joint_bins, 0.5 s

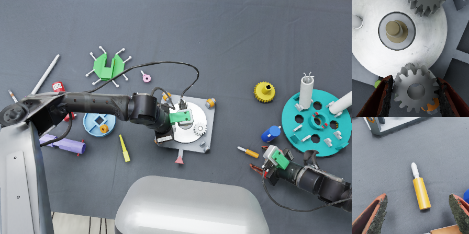R joints -4 109 -51 -65 -18 28, 321 -222 42, 40 66 -63, 85 -53 -2, 61. L joints -22 152 -65 25 74 -14, 382 68 68, 7 -25 -97, -96 -27 0, 42. Camera 159 23 1027, 26 3 -96, 10 -99 0

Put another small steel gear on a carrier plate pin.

128 129 127 131 127 123 188 128 128 128 128 128 128 84
